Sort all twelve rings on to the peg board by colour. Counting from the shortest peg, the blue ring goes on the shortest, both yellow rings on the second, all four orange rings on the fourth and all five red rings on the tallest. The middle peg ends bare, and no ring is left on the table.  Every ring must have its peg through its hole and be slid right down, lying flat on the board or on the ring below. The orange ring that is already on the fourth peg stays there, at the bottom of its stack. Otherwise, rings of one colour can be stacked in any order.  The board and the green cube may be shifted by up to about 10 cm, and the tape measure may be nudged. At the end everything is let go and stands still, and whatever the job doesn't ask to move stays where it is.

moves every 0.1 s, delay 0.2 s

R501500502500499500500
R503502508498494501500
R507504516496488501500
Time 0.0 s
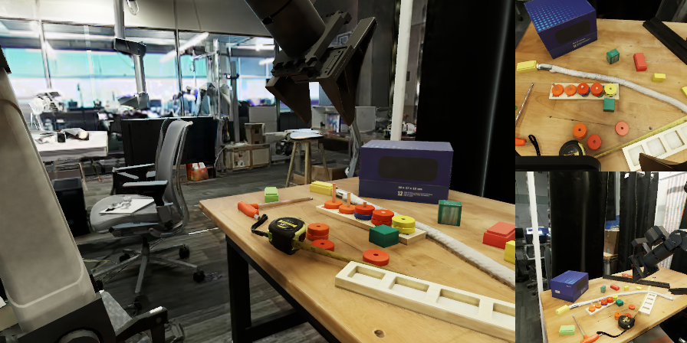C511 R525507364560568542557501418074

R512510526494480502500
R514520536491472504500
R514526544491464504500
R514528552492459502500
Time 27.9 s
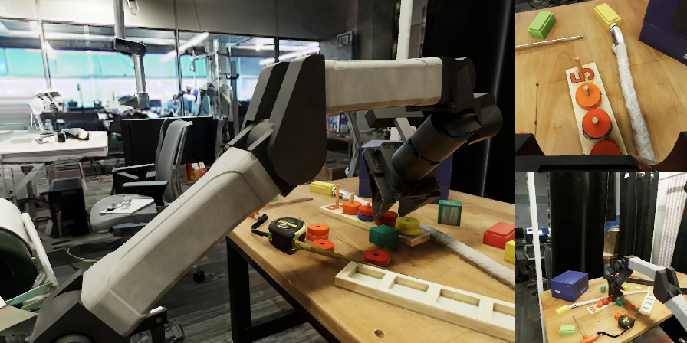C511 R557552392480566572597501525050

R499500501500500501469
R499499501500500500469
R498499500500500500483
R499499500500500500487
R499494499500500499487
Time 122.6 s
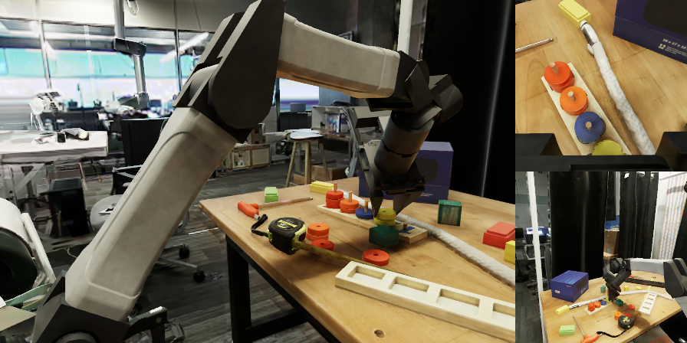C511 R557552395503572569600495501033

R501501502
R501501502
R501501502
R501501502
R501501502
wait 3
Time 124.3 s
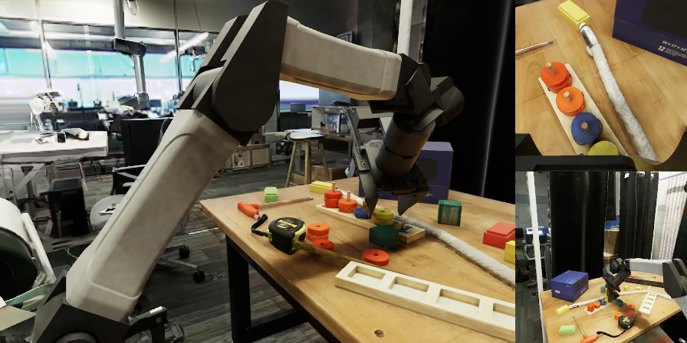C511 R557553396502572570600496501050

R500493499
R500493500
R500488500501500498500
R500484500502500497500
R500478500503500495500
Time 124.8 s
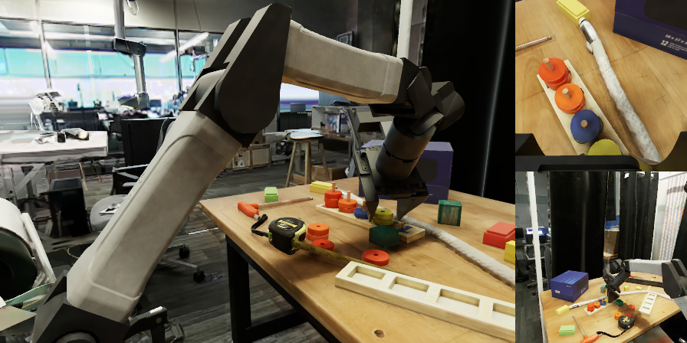C511 R557554396502573569600497501050

R500471500504500494500
R500466500504500493500
R499462500505500492500
R499457506505497491500
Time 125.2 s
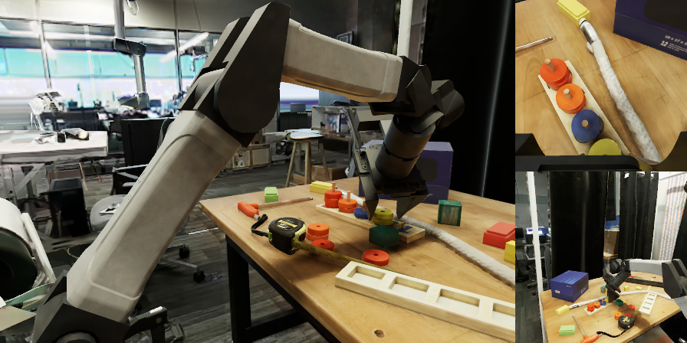C511 R557552396502572569600496501050

R498454512505495491500
R494467519503492494500
R489483524502490497500
R485502525500489501500
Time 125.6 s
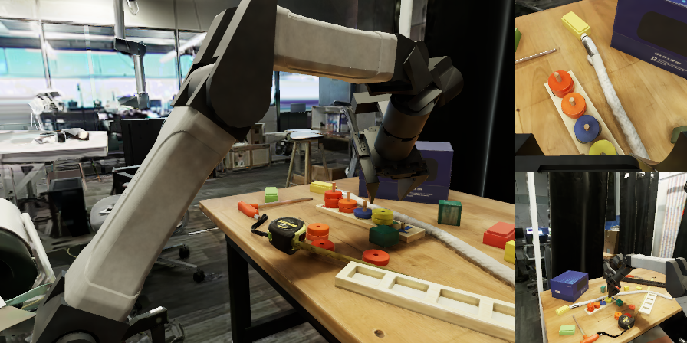C511 R557541397506570571599489503050

R486517522498489504500
R491518515498492504500
R495514511500494503500
R495509508501496502500
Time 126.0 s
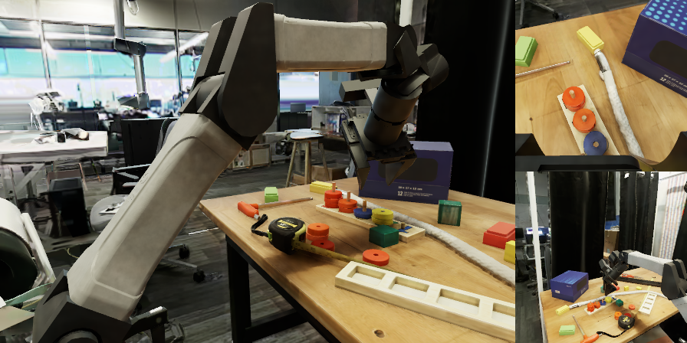C511 R553542402498572570599492512050

R494508508501496502500
R493511508500496503500
R493513508499496504500
R493515508499496504500
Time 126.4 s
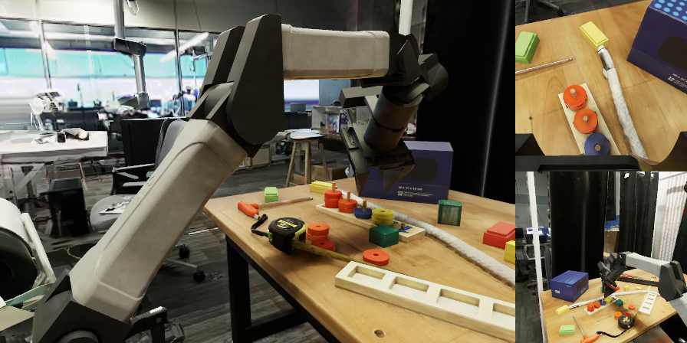C511 R553543402496572569599493513050

R494512508500497503500
R494507508501497502500
R494505507501497501500
R495505507501497501500
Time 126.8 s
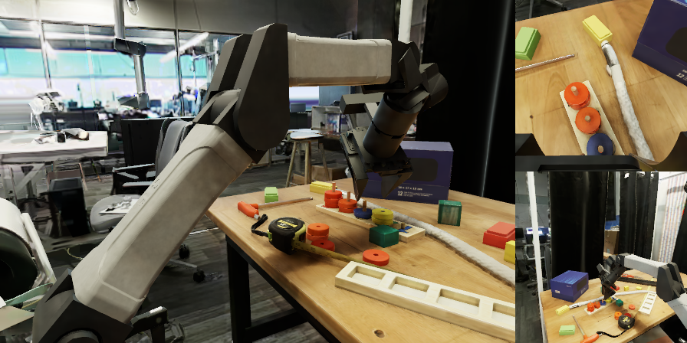C511 R553546403494573568599496514050

R495505507501497501500
R495505506501497501500
R495505506
R497505504
R499505502
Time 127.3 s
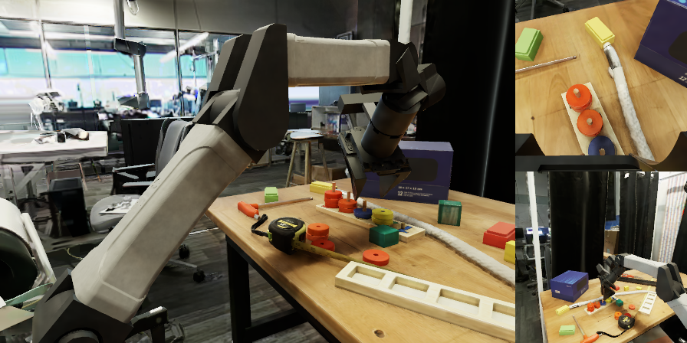C511 R552546404492573568599495516050

R500505500
R501502499
hold
hold
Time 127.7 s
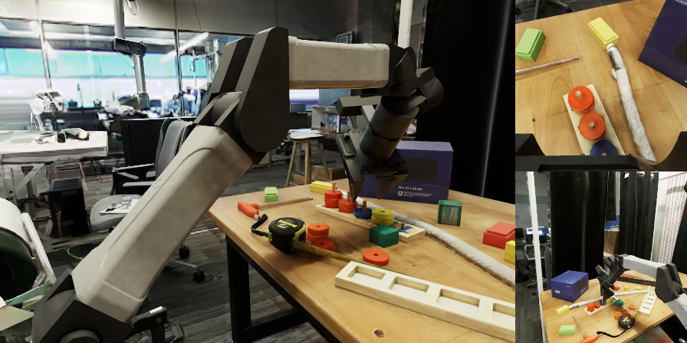C511 R551547405491572568598496517050

hold
R498506499499501502500
R497511499499501503500
R496514499498501503500
R495511499498501503500
R497508500499501503500
R498507500499501503500
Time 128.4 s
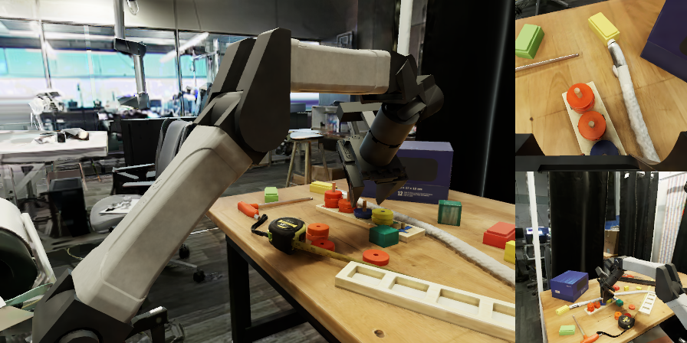C511 R551550405490573568598498517050

R498510500498501503500
R498512500498501503500
R498511500498501503500
R498508500498501503500
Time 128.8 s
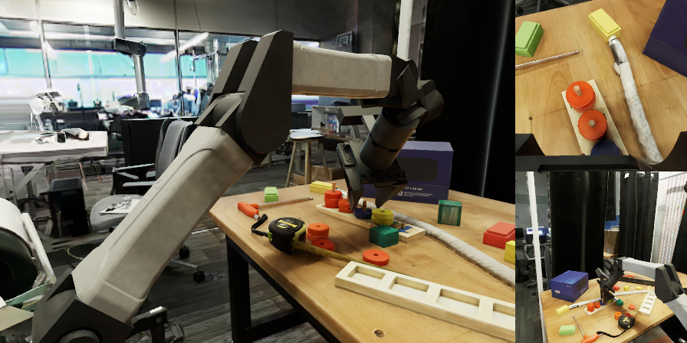C511 R551552405489573567598499517050

R498506500
R498504500
hold
hold
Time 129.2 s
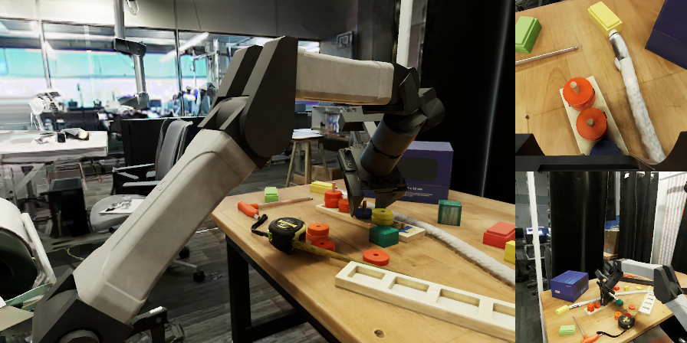C511 R551554405488574567598501517050

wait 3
R499500500499501501469
R499500500500501500469
R500500501500500500483
R501500501500500499487
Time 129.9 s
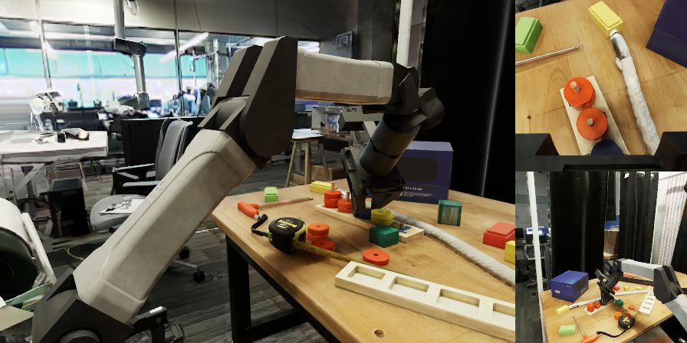C511 R550554405487574566599502517033

R501494500501500498487
R501488500502500497487
R501479500503500495490
R501469500504500493490
R500459500505500491490
R500450499506500490490
R499446499507500489490
R500446498507500489490
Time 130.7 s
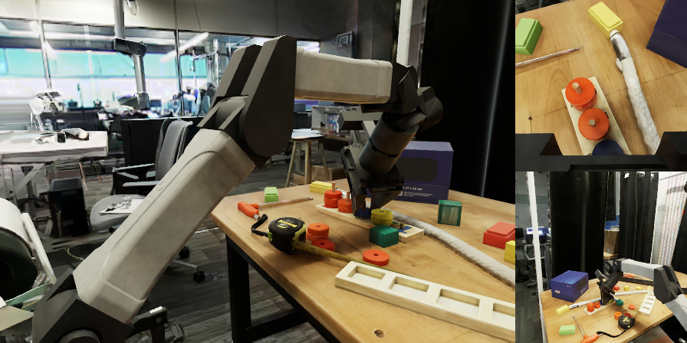C511 R550552405488574567599501516033

R499451498507500490490
R499457497506500491490
R499462497505500492490
R499466497505500493490
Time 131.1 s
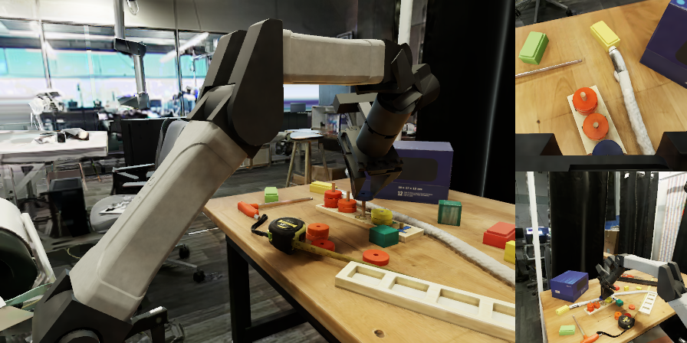C511 R550544405492572569599495516033

R505471489504498491490
R510475481504497489490
R516483471503495488490
R520490463503494487490
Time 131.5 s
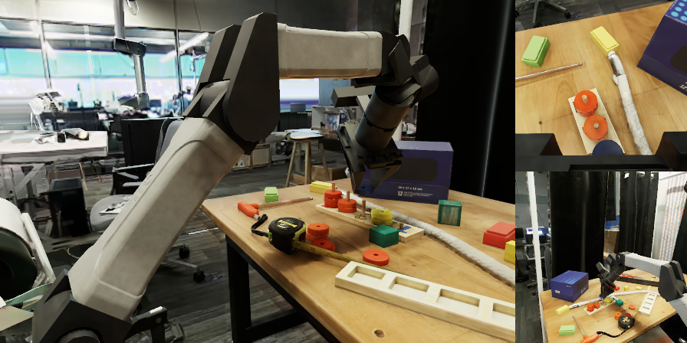C511 R550542405493571570598493518033

R521492465503494488490
R518495468502494489490
R513493475503493489490
R509495479503493491490
